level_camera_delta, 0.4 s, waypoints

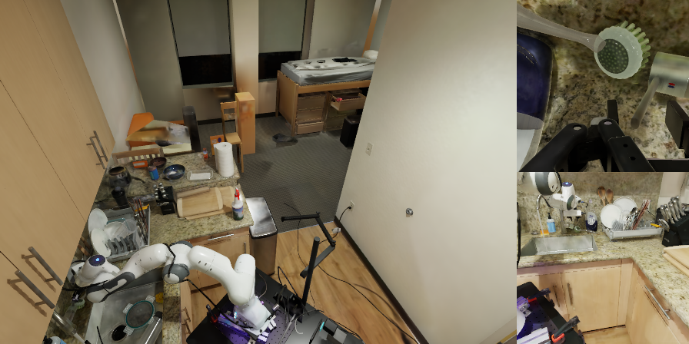R -990 1334 679, -60 79 -12, 19 0 -98, 45. Camera 1614, 0 59 81, 100 0 0

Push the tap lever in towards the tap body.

R498498477500501500499
